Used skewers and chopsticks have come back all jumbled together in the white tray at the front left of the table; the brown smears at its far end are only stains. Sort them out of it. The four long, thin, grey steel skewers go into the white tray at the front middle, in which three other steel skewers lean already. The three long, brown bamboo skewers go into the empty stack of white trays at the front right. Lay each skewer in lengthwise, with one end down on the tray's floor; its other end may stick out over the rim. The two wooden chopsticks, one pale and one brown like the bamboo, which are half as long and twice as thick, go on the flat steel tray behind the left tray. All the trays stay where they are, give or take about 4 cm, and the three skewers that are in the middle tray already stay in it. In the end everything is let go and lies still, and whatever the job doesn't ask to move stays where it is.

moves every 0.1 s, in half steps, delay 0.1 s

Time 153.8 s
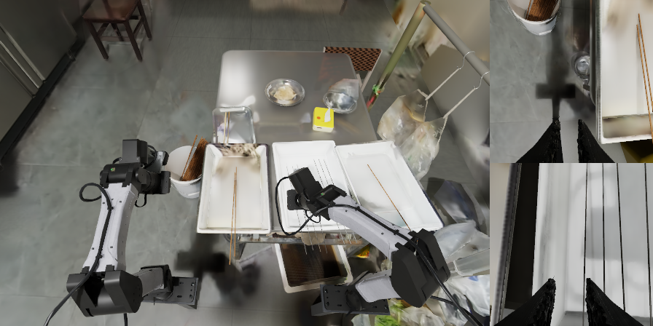C557 R538712350488587547599510508028 L435688350516590540599485493018

R411492532500512500500
R442504524498514498500
R442502524498514498500
R434496527500514498500
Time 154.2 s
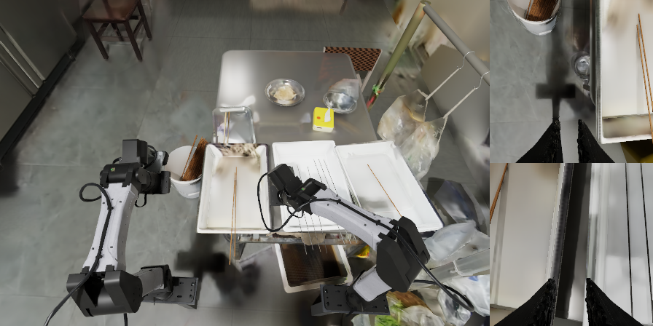C557 R526711352488588546599510507028 L435688350516590540599485493018

R415494531500514498500
R434500523500512498500
R438506522499514496500
R436510522497514495500
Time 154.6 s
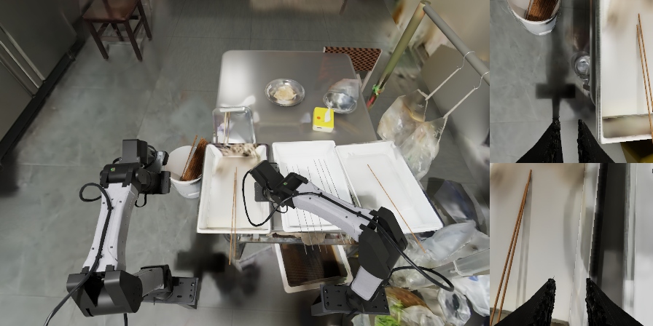C557 R514710355487588545599511505028 L435688350516590540599485493018

R418510527499512496500
R437514518499510496500
R443520516497512494500
R447524519497512494500
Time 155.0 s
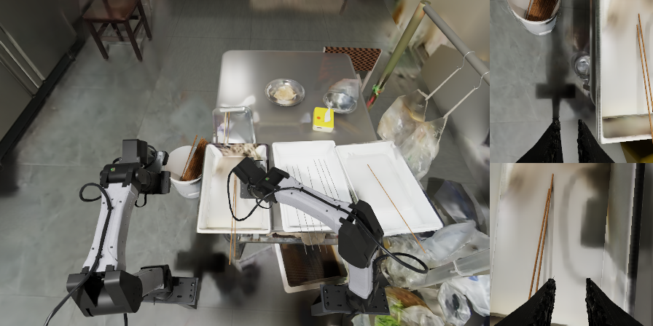C557 R500710358488589544599512504028 L435688350516590540599485493018

R442526522499512494500
R449530515499510494500
R464528509499510492500
R470524510499510494500
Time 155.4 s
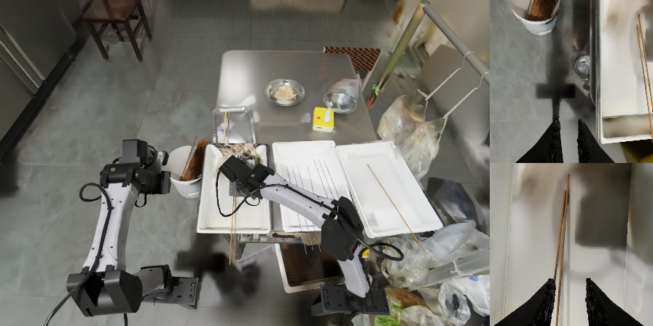C557 R493712360488590543599512502028 L435688350516590540599485493018

R476522511501510494500
R478524511501508494500
R480526511501508494500
R480526511501508494500
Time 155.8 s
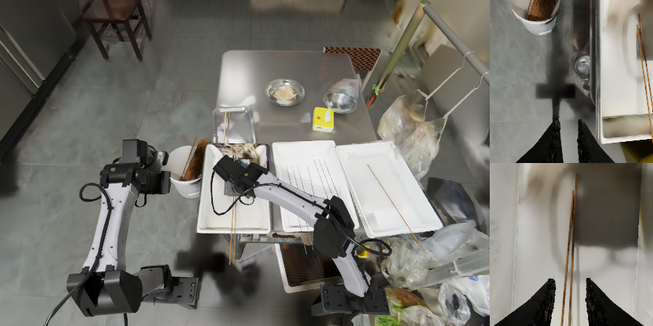C557 R490713360489590542599512501028 L435688350516590540599485493018

R479526509501508494500
R479526509501508494500
R483526508501506494500
R489524507501506492500
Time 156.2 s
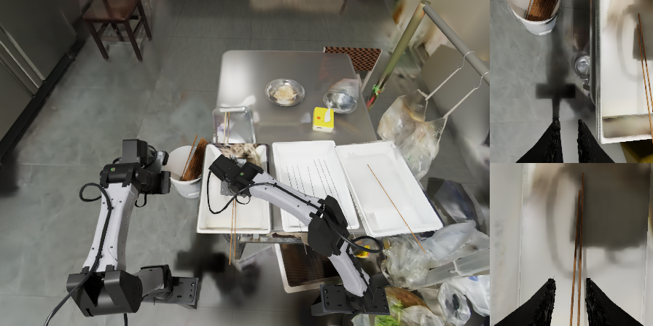C557 R487714361489590542599512501028 L435688350516590540599485493018

R495522505503506492500
R495520507503506494500
R497520508503506494500
R497522508503506494500
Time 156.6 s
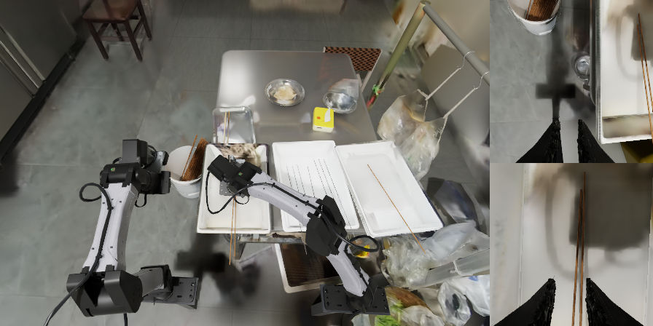C557 R486714361490590542599511500028 L435688350516590540599485493018

R497520506503506494500
R498512502
hold
R499496504
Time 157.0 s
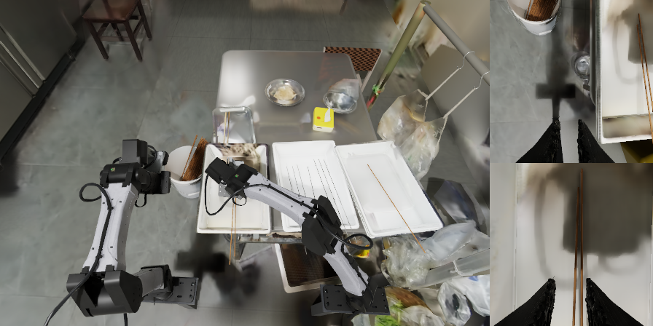C557 R486717361493590543600508498028 L435688350516590540599485493018

R501496504
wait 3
R502518498496500497500
R504534499495500495500
R505554497491500491500
